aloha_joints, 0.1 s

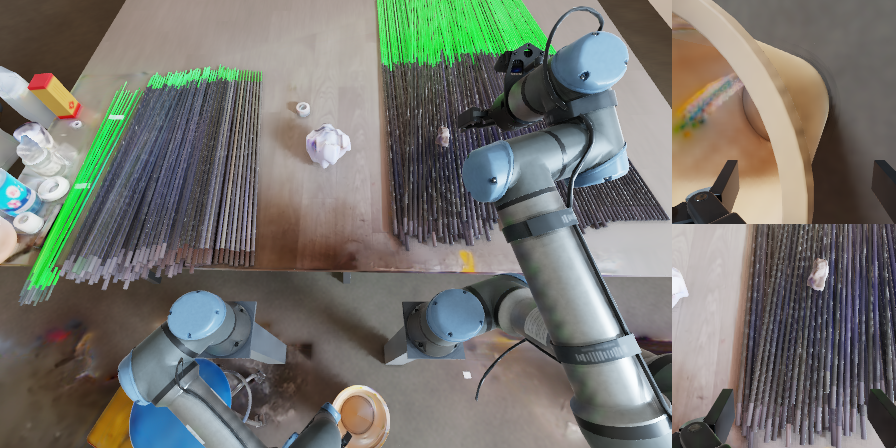R joints -72 -53 -111 -77 83 15, 369 -360 1250, 49 3 -87, 1 -100 -2, 88. L joints -222 -197 -77 5 112 2, -349 -32 228, 27 -26 -93, -66 65 -38, 87. Camera -155 -43 1789, 46 2 -89, 1 -100 -2
[-3.879, -3.438, -1.339, 0.083, 1.957, 0.037, 1.00, -1.252, -0.925, -1.939, -1.351, 1.445, 0.265, 1.00]

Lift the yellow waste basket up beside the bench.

[-3.872, -3.441, -1.344, 0.092, 1.958, 0.044, 1.00, -1.252, -0.925, -1.939, -1.351, 1.445, 0.265, 1.00]
